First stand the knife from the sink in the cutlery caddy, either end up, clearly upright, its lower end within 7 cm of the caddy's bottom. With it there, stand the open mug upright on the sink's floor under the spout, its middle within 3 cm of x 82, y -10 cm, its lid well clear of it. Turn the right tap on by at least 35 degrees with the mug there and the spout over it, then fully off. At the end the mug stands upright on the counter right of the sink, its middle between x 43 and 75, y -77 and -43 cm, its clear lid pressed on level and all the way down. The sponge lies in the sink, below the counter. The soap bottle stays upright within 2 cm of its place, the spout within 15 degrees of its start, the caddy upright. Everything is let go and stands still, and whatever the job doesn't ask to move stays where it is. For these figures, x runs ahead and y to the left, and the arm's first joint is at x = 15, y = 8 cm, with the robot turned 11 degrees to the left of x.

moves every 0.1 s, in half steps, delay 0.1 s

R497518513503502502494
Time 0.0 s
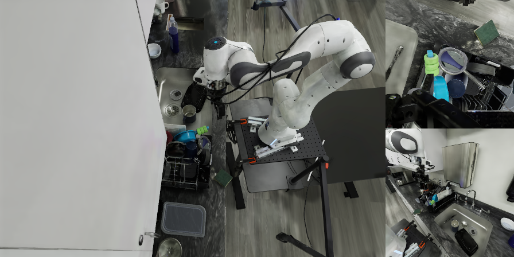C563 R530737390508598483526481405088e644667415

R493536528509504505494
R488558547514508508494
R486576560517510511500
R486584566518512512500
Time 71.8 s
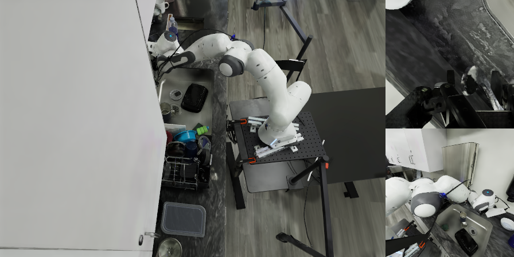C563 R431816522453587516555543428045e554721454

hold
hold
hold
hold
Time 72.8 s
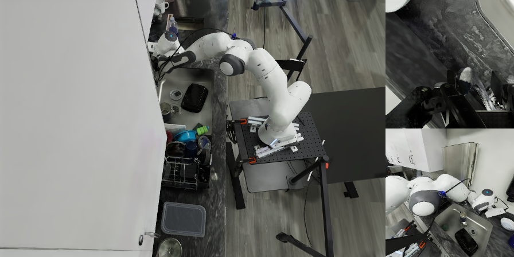C563 R434816521454587516556542428045e555718454

R545496456
R534496463
R528496458
R522496459
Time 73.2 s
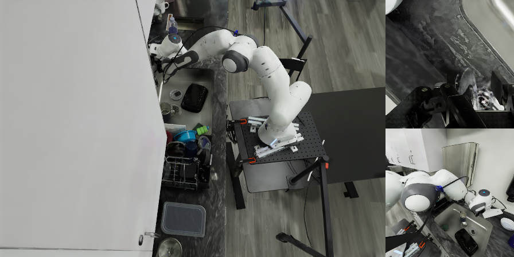C563 R439816517455588516556542429045e558711453

R517496460
R509496466
R505498468498502506500
R499498469498502506500
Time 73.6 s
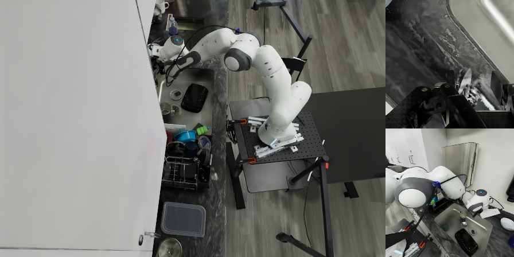C563 R443816513455588516557542429045e559707451

R496498469498502506500
R495498468498502506500
R495496468497502508500
R494496469497504508500
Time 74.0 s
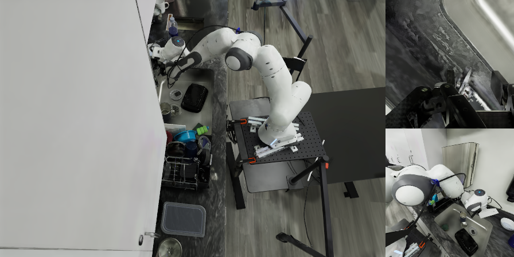C563 R444816511456588516557542430045e560705450

R490496474497504508500
R488496480497504508500
R487496484499502507500
R486496486499502507500
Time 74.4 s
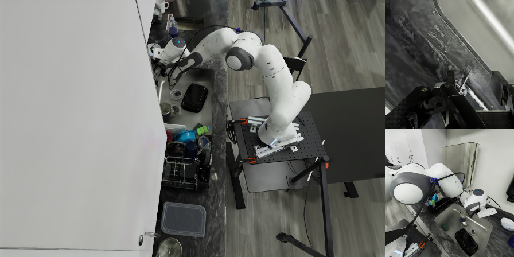C563 R445816509456588516557541429045e560704450

R484496488499502507500
R484496488499502507500
R485498490498502506500
R489498494498502506500
